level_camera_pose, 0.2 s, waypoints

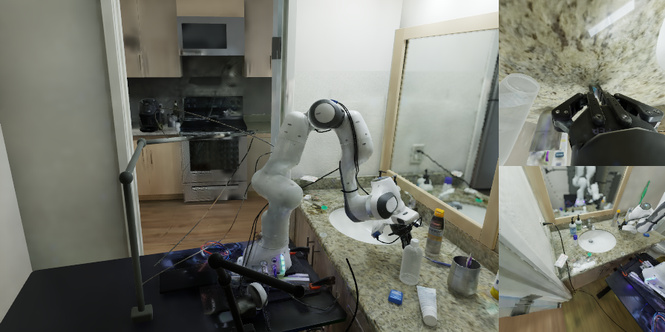R 647 728 1135, 43 89 -16, 42 -4 91, 16. Camera 744, 0 30 95, 100 0 0
R662682534543589484542496591016

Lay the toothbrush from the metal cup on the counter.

R665682529541589480542500591000
